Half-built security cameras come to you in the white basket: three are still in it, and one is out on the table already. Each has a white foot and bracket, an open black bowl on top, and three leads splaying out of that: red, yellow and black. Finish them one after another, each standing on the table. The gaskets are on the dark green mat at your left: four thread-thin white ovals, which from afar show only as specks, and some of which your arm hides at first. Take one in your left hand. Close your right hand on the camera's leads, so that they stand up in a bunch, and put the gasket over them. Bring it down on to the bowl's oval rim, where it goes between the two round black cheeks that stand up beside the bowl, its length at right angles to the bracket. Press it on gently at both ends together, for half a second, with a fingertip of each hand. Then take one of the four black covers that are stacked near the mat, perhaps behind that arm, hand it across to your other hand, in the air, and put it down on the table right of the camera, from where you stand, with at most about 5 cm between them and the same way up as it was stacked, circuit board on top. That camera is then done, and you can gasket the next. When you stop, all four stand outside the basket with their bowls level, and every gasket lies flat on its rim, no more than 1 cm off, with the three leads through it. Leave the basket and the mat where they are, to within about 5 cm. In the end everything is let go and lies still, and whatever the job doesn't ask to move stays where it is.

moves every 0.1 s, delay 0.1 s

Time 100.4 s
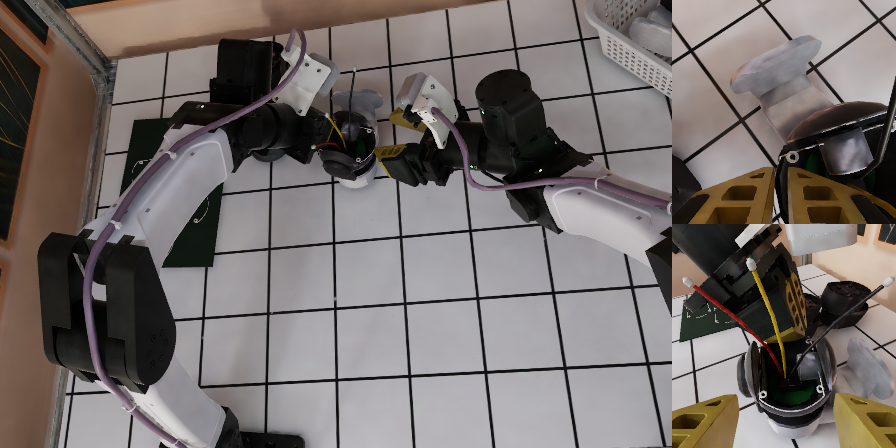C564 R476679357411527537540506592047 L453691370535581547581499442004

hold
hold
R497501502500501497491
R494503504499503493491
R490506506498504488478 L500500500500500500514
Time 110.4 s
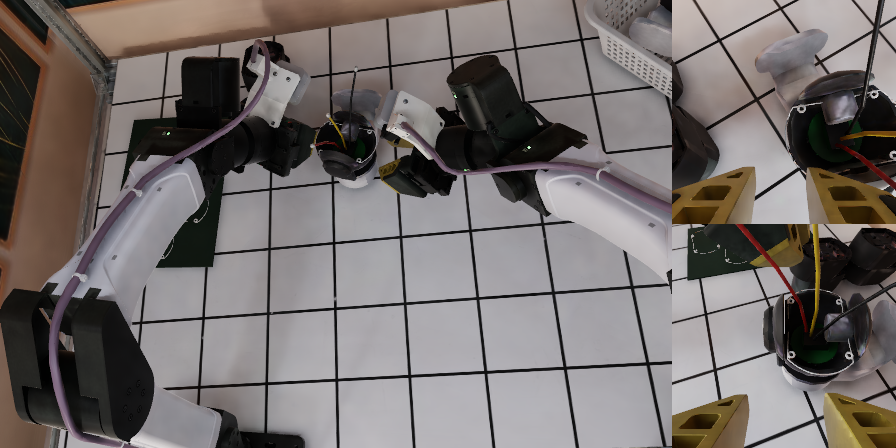C564 R477683350419552526529498596041 L446684363533577554587497451028

R513488449499470506517 L465492519522473494519
R513485451499471507525 L464487521524473495528
R514485452499473506517 L466481522525475496519
R513485457498477506509 L471477521524478497510
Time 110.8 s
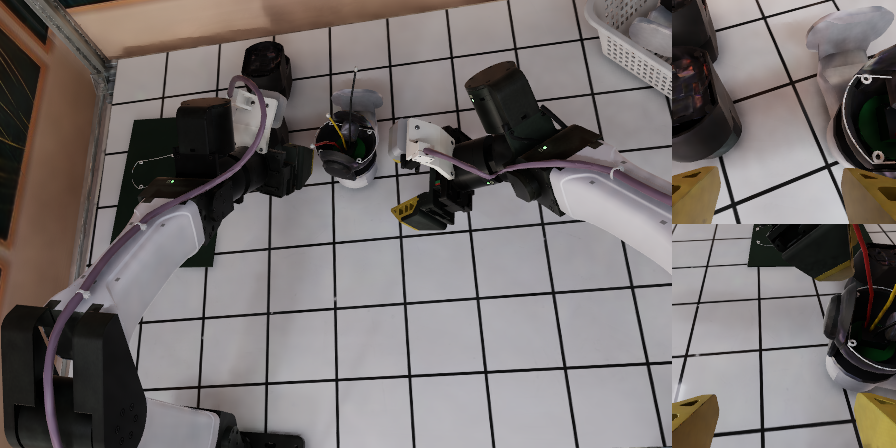C564 R479684340413549505504497600072 L438692362523572566595497470064

R513486461497480505513 L474474520523481498515
R512485465496483505513 L476474518521482499515
R512484469496485505507 L477474515519484499508
R511483473496488505500 L478475514518485499500
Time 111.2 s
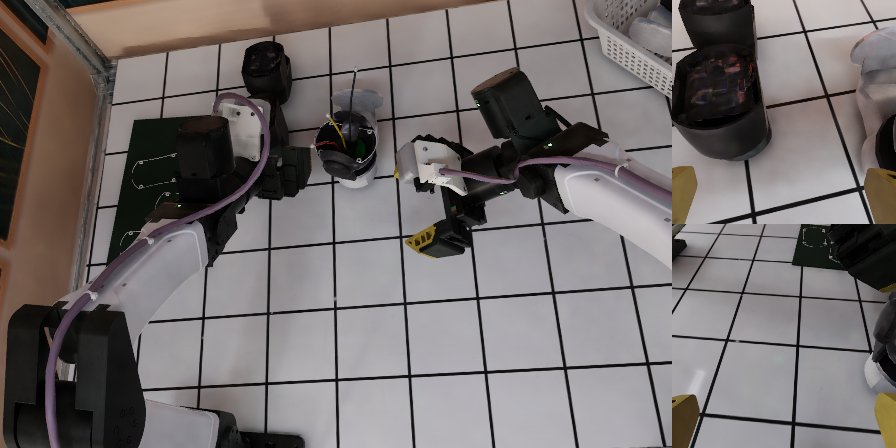C564 R481686332413548491488497599089 L433694364514565575599498483083

R510482478496490505500 L481475512516488499500
R509482480496491504500 L482477511515488500509
R508482480495491504500 L483478510514489500509
R508481481495491505500 L482481508514488500505
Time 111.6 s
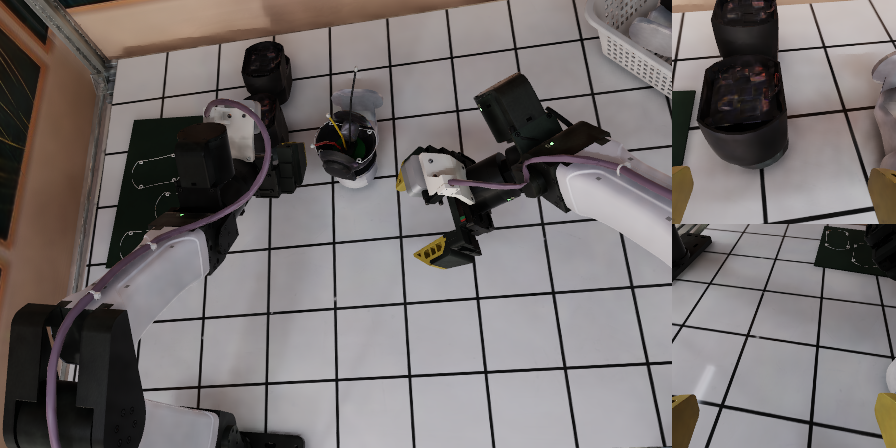C564 R482686328413547484480496598089 L430694365509560580600499490089

R508482482495492505500 L483482507513489500500
R508484485494494504500 L485482507512491500500
R507485488494496504500 L488481508511492500500
R506484490494497503500 L489481508510493500500
